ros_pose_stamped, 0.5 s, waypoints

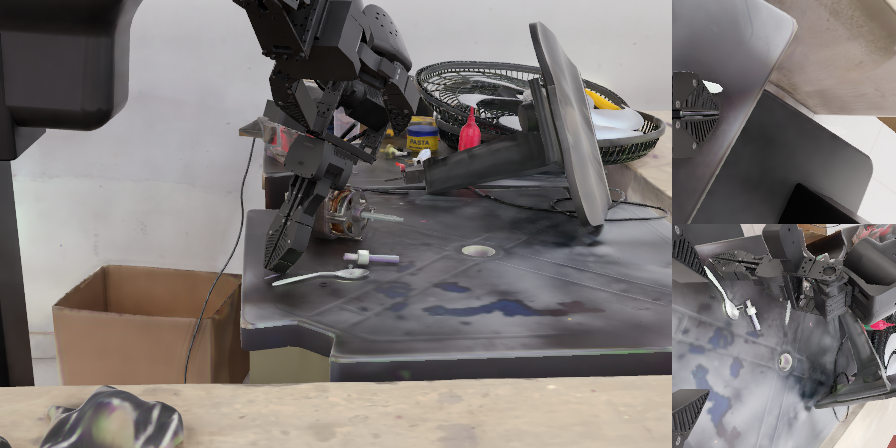R 327 -295 232, 30 64 -71, 91 -42 0, 96. L 238 -118 13, -40 -23 -88, -50 87 0, 4. Camera 232 -1278 428, 7 95 -30, 100 -7 0
right_pose: {position: {x: 0.3271, y: -0.2947, z: 0.2323}, orientation: {x: -0.778, y: -0.497, z: -0.324, w: 0.205}}
right_gripper: {position: 0.0957}
left_pose: {position: {x: 0.2376, y: -0.1185, z: 0.0133}, orientation: {x: 0.251, y: -0.938, z: 0.061, w: 0.232}}
left_gripper: {position: 0.0043}

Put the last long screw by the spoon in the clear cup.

right_pose: {position: {x: 0.3270, y: -0.2948, z: 0.2321}, orientation: {x: -0.779, y: -0.497, z: -0.324, w: 0.204}}
right_gripper: {position: 0.0964}
left_pose: {position: {x: 0.2385, y: -0.1203, z: 0.1571}, orientation: {x: 0.250, y: -0.938, z: 0.067, w: 0.231}}
left_gripper: {position: 0.0004}
